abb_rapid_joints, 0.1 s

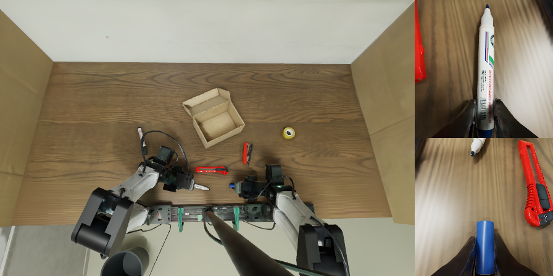R joints 1 60 2 -16 -50 -89, 113 -119 16, 15 77 -62, 97 -1 22, 15. L joints -23 79 23 -28 36 81, 126 97 15, -15 -56 -81, -97 26 0, 15. Camera 38 33 903, 32 -4 -95, -1 -100 3
T_ROB_R: MoveAbsJ [1.2,60.4,1.7,-16.0,-50.4,-89.1], vmax, fine, tool0;
T_ROB_R: g_MoveTo 15.4;
T_ROB_L: MoveAbsJ [-22.9,79.5,23.0,-28.2,36.0,81.4], vmax, fine, tool0;
T_ROB_L: g_MoveTo 15.2;

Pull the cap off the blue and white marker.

T_ROB_R: MoveAbsJ [1.9,72.6,7.9,-15.9,-49.5,-88.2], vmax, fine, tool0;
T_ROB_R: g_MoveTo 0.0;
T_ROB_L: MoveAbsJ [-22.9,79.9,22.3,-27.7,35.0,80.9], vmax, fine, tool0;
T_ROB_L: g_MoveTo 0.3;
